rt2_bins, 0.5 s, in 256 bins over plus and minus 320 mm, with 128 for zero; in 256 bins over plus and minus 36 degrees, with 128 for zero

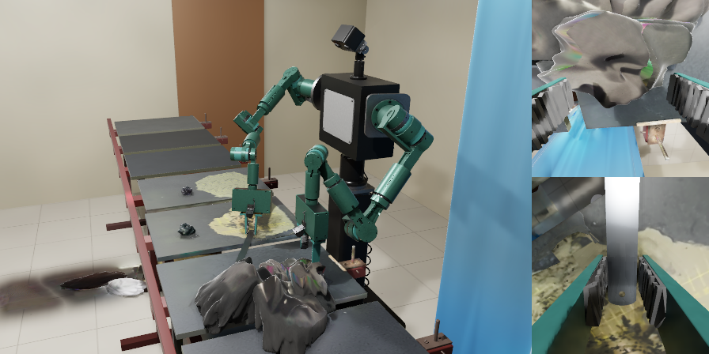R 414 51 16, 11 21 -97, 87 -50 0, 26. L 358 462 127, 0 -1 -100, -4 -100 1, 80. Camera 949 1673 863, -32 -88 -34, -94 35 0

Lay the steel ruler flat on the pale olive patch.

0 126 128 135 128 128 128 189 128 128 128 128 128 128 0
